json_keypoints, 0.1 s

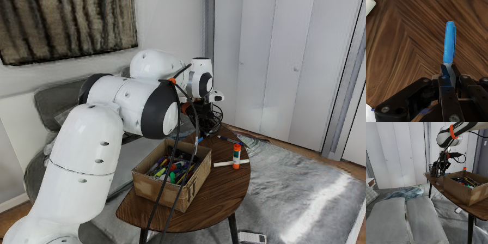R 707 108 68, 2 -1 -100, 4 100 -1, 10. Camera -52 -349 590, 71 53 -45, 58 -81 -5
{"arm": {"points": [704.6, 108.9, 188.1, 706.9, 93.3, 68.2, 708.0, 123.0, 68.1]}}

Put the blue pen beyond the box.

{"arm": {"points": [704.3, 111.0, 156.7, 707.4, 101.3, 36.7, 707.6, 121.3, 36.8]}}
